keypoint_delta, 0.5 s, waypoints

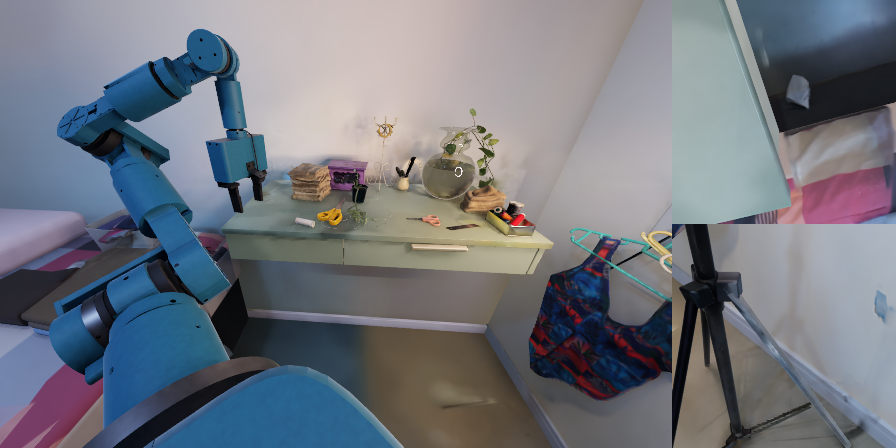R 562 668 -110, 69 39 61, 67 -3 -74, 72. L -221 228 541, -1 100 0, -33 -1 -94, 72. Base. Head 47 29. Camera 327, 0 47 88, 100 -1 0

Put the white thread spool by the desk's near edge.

R500500500500500501500500501 L500500500 B519491470 E500500
